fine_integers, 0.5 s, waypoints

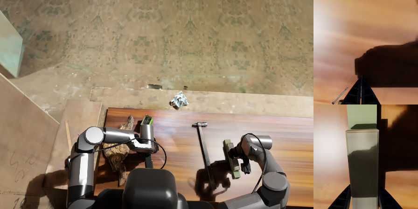R 323 -486 84, -5 0 -100, -17 99 1, 34. L 323 12 48, -4 0 -100, -22 98 1, 1. Camera 53 -37 1326, 41 1 -91, 6 -100 2
32292,-48579,8417,2672,-30851,-57,3413,32313,1174,4794,3454,-30840,-90,137

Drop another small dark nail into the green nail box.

32148,-48552,8180,2639,-30830,28,4746,32124,1127,7412,3368,-30816,-106,0
